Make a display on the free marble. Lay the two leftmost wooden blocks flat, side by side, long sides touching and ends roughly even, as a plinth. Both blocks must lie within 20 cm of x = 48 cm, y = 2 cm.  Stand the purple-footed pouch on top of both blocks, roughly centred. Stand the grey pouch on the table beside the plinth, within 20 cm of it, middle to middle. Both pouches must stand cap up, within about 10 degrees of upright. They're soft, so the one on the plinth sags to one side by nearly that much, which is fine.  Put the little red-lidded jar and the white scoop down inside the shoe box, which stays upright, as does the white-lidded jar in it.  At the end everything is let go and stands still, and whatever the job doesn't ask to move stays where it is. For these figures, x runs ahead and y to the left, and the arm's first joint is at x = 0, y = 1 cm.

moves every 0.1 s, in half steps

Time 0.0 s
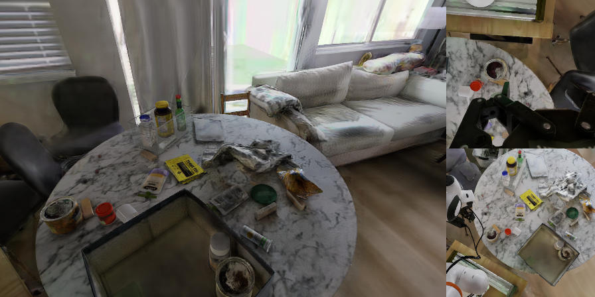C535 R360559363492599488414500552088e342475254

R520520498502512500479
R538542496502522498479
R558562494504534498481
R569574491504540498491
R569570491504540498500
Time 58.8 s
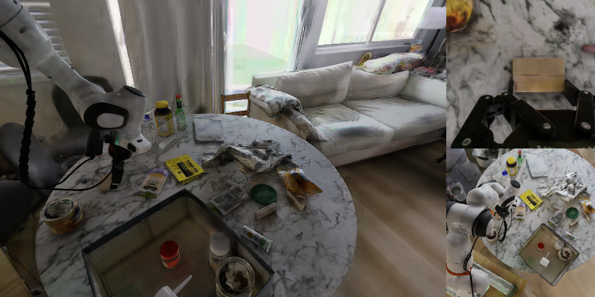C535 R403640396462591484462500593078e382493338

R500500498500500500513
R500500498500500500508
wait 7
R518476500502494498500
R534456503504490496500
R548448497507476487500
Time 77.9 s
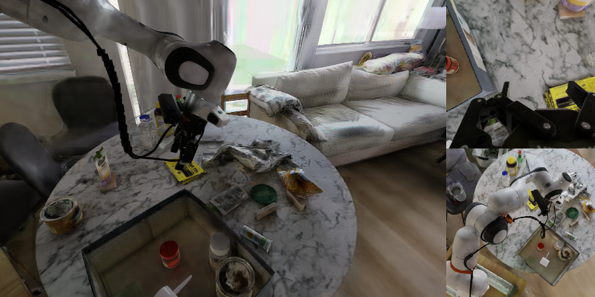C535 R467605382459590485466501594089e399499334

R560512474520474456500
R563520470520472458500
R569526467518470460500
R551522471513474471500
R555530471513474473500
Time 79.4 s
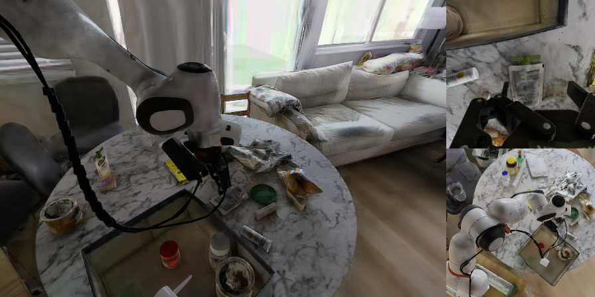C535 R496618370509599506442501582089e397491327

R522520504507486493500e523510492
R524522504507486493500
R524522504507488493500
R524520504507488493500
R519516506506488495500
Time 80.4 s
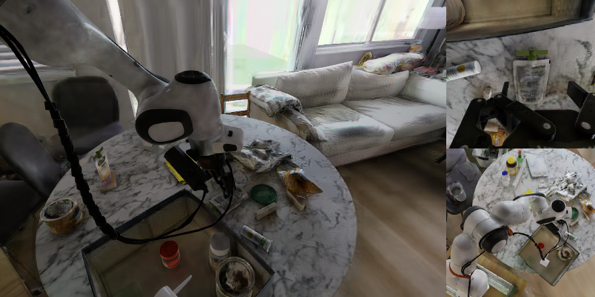C535 R499620369513599511439500579089e399492326

R509512507500492500500
R511510505
R511506507
R509504505
R505502506
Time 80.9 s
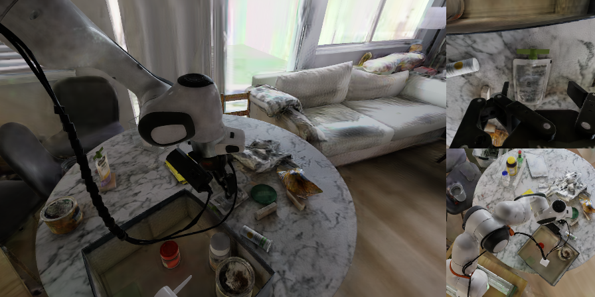C535 R500621370513599511436500577089e401493326

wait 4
R498498498
R498498498
R498498498
R498498498
R498498498
R498498498
R502526502
R505552506500504500500
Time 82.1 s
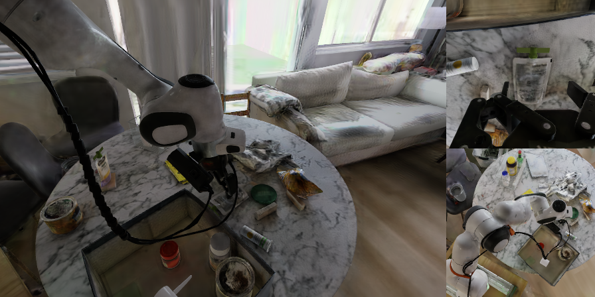C535 R500622370513599511437500578089e401494327

R507552505
R513562509
R517560510
R519558510
R519548510
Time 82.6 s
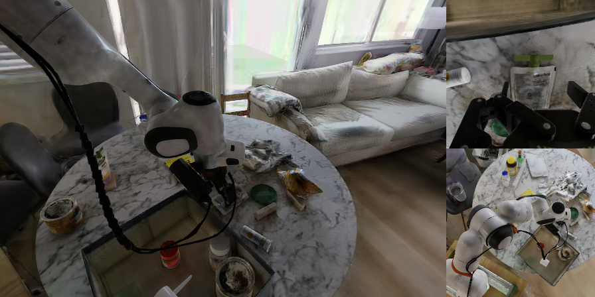C535 R500631370512599510438499579089e404498330

R519542508
R519534508
R517530508
R515526509
R515526507
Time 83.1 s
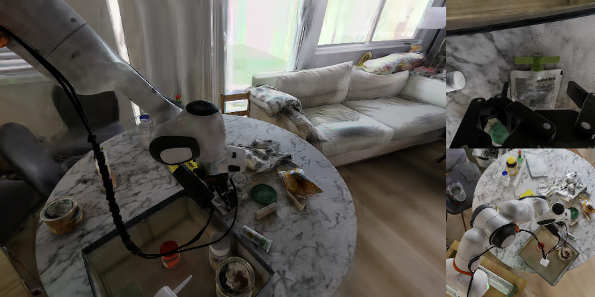C535 R501637371512599510438499579089e407503332

R513526507
R513526507
R513520505
R511514505
R511510505
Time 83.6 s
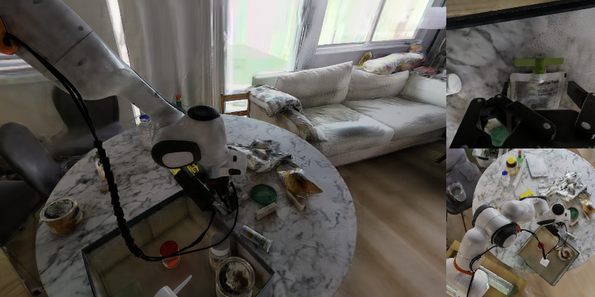C535 R502640371512599510438499579089e408505332

R509506505
R509506505
R508506503
R506506501
R504504502
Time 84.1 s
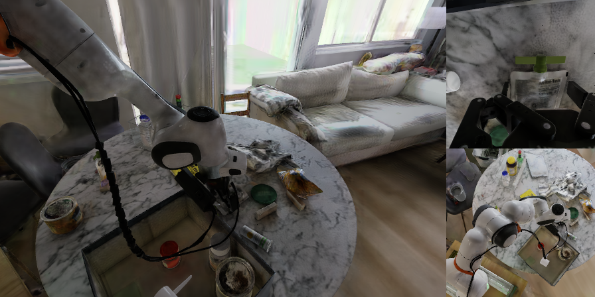C535 R503641372513599511438500578089e409505332

R502502500
R502500502
hold
hold
hold
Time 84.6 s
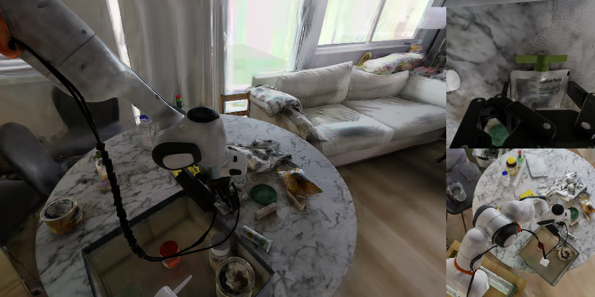C535 R503641372514598511438500578089e409506333

hold
hold
R498500498500500500460
R498500498500500500460
R498500498500500500460
R498500498500500500460
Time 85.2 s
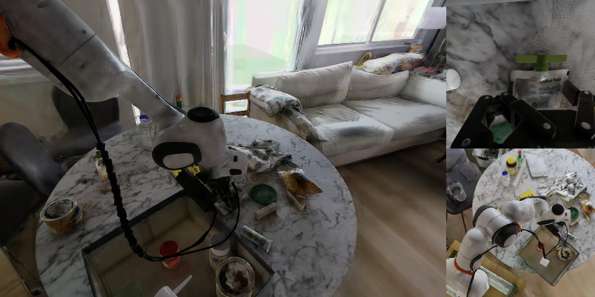C535 R504640372514598511438500578076e409506333

R496502498500500502460
R496502498500500502460
R496502498500500502460
R496502498
R496502498
R496502498
R496502498
R490464497495498507490
R485426495491496511490
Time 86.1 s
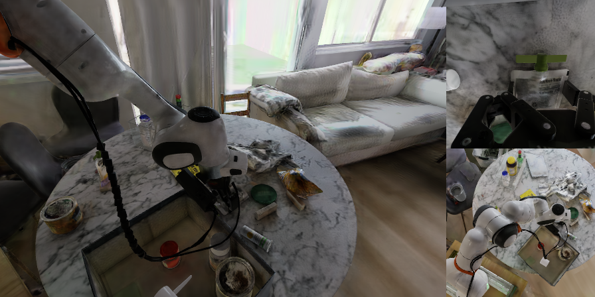C535 R503640372512599511437499578075e408505332

R471386493480492524490
R465350495471492531490
R449338495465492536490
R437342492461494534490
R416366486457494534490
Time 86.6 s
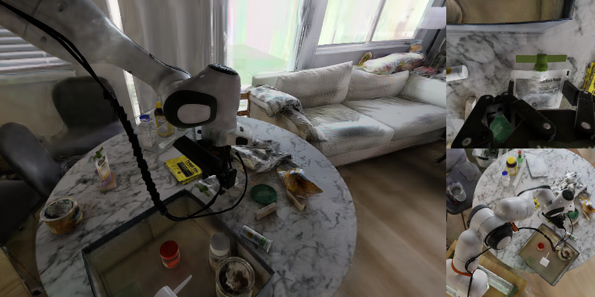C535 R493618372489599496431495572075e404498330

R402388481455494532490
R404412479457496528490
R412426480460496522490
R420434480462496518490
R421434477463498516490
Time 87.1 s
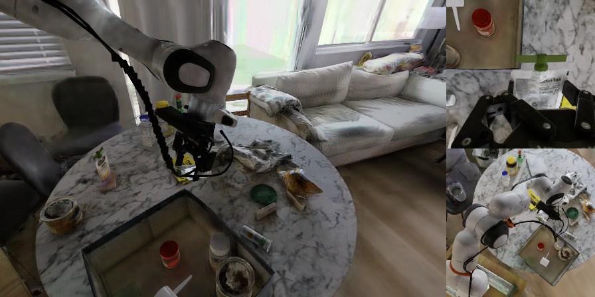C535 R474606370469592475427494568075e400496331

R423430477463498516490
R424428479463498516490
R422430479463496516490
R420434480461496514490
R424442481463496512490
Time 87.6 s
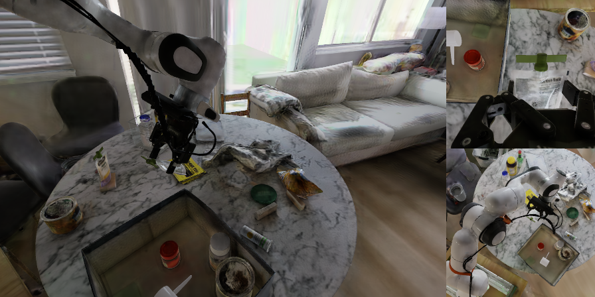C535 R457597367456579458425493566075e397496333

R424458479461494512490
R421470477459494514490
R434480478461496512490
R437500476459494512490
R439514474457494510490
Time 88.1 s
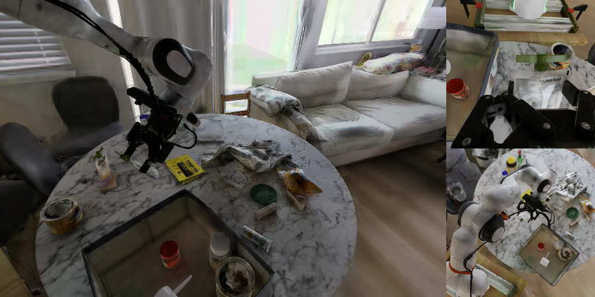C535 R440595364447563443423492563075e395499337

R447520473459494508490e503540534
R447530473459494508490e503546536
R445534473459494510490
R447534471459494510490
R447538469459492510490
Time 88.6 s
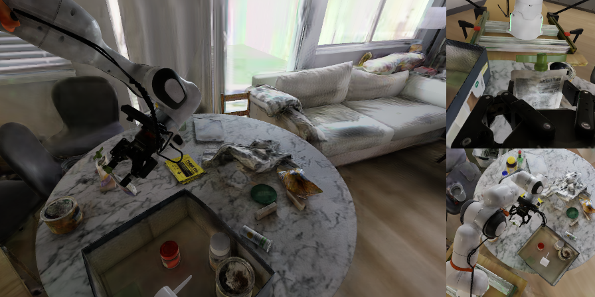C535 R426603359442543431421492561075e396506343

R445538469459492508490
R447536471459490508490
R468520479466492501490
R478520484470492499490
R487516489474492497490
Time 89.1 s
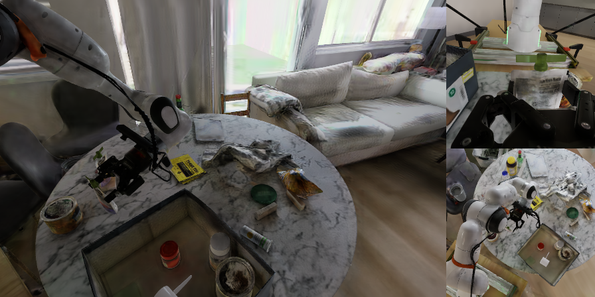C535 R416612355440525424420492560075e397516348

R491514493475494494490
R493512495475494494490
R500512498479494492490
R504510502483494490490
R508508503487494487490
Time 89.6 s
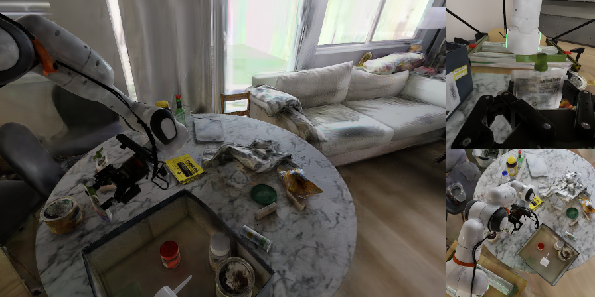C535 R413617353440518422420492559075e397522351

R511506505489496485490
R511506505489496485490
R511508505489496485490
R509508505489496485490
R509506505490496485490
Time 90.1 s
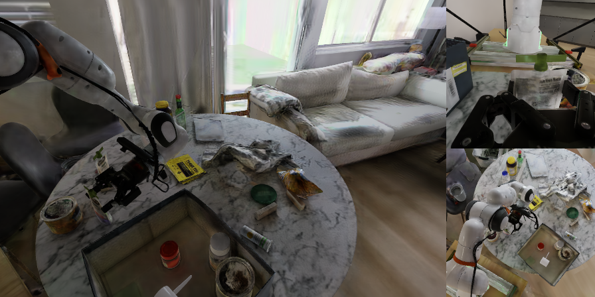C535 R413619353441517421420492559075e397524351

R511502505490496485490
R511498505490496485490
R511498505490496485490
R511498505490496485490
R511498505490496485490
R511498505493496487490
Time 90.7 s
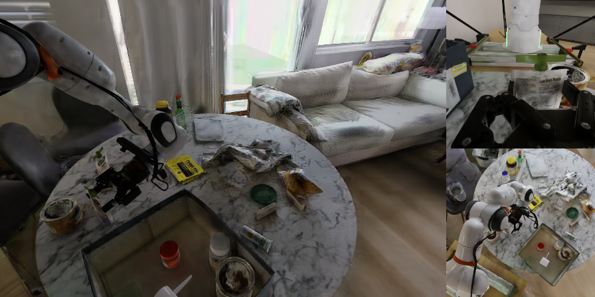C535 R412620353441517421419496559075e397524352

R510498501495496490490
R510496497495496494490
R508498495
R506498495
R502498498
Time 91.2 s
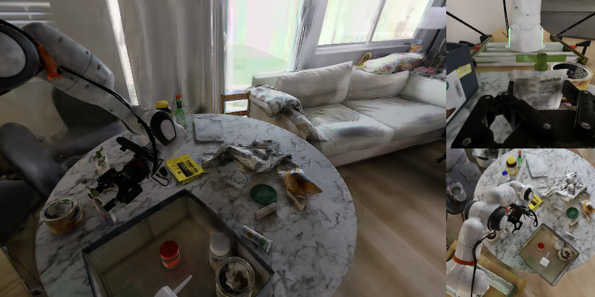C535 R414620354444518419418501557075e396525352

hold
R498496500
R498496500
R498496500
R498496500
hold
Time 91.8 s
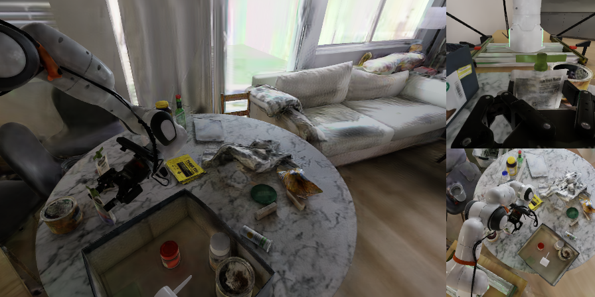C535 R414620353444517419418501557075e396525352

hold
hold
hold
R500500500502500502514
R500500500502500502514
R500500500502502502514
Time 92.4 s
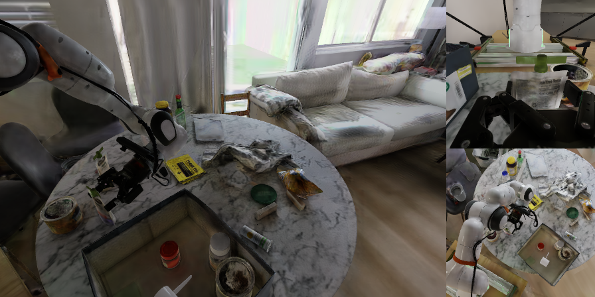C535 R414620353443517419418500557084e396525352

R500500500502502500508
hold
hold
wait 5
R514494525
R531488547
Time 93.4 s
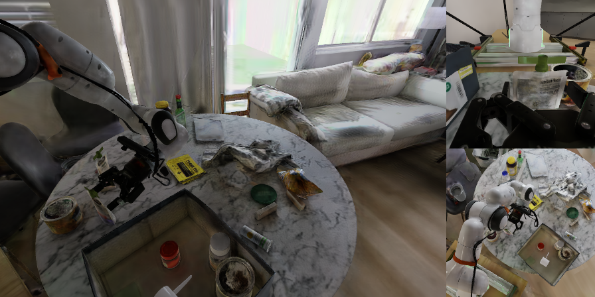C535 R415619354443518420418500558088e397525352

R536484559
R540450560502500500500
R539422554504500498500
R536420543506514495500
R535426531507528493500
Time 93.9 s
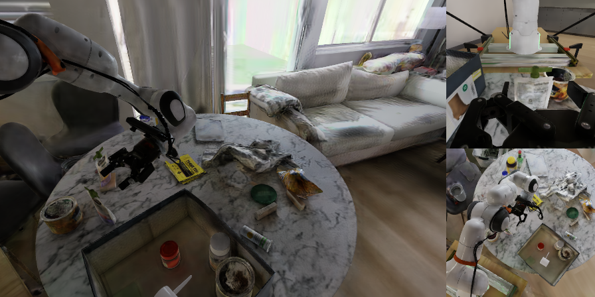C535 R422607363442523422420499560088e399525351

R532442519509542491500
R531454513509550489500
R531460511507554487500
R529462511505554487500
R523466514505554485500
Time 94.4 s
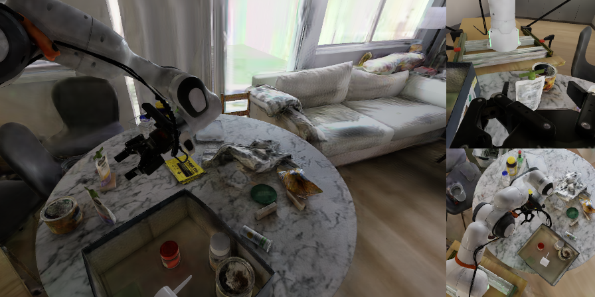C535 R431598366423533445441498581088e406518343

R519470514505552485500
R507484513506548477500
R497496512509544469500
R487504511507536469500
R477502508505532471500
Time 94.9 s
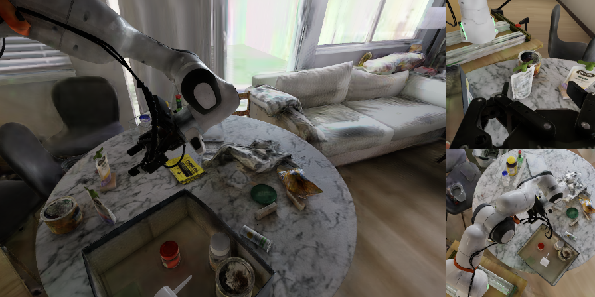C535 R436596367417547470464498593088e407508336

R473502507502522482500e463430469
R472504505499514488500
R476508504497508494500
R478512506496506496500
R483512508496504496500
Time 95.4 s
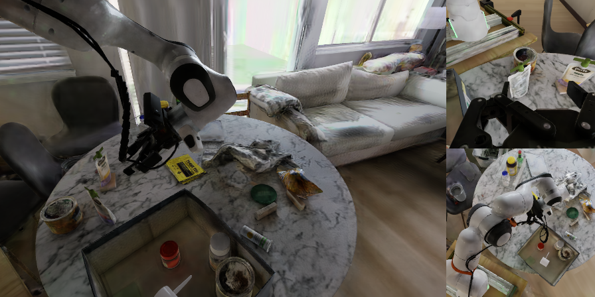C535 R434595367418552476471498596088e403500333

R485512510
R487508507
R492502505
hold
hold
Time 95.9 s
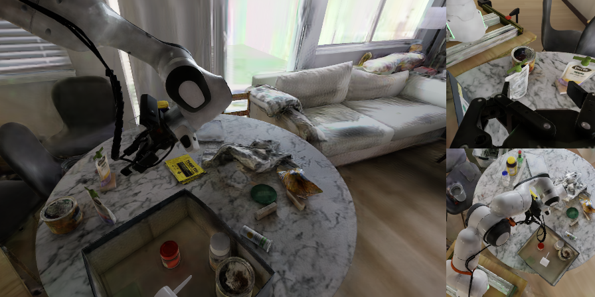C535 R432596368419553476472500596088e402500333

hold
hold
hold
hold
hold
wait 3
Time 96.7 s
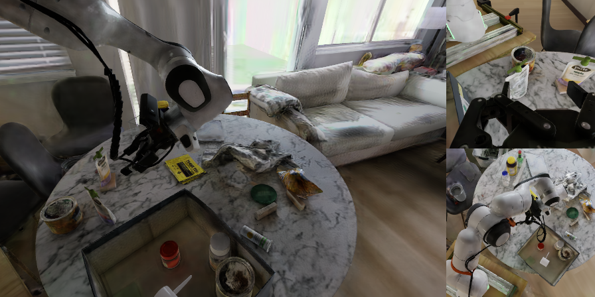C535 R433596368419553476472500596088e402499333

hold
hold
hold
hold
hold
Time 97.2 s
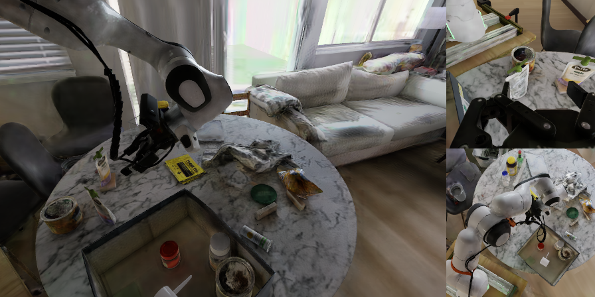C535 R433596368419553476472500596088e402499333

hold
hold
hold
hold
hold
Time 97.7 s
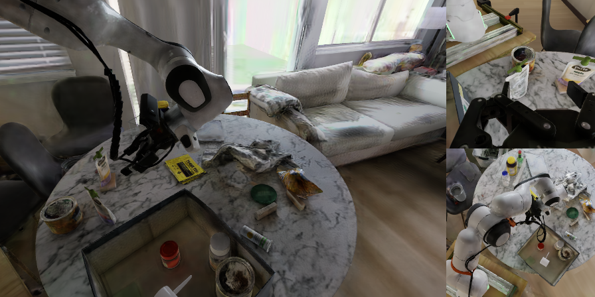C535 R433596368419553476472500596088e402499333

done
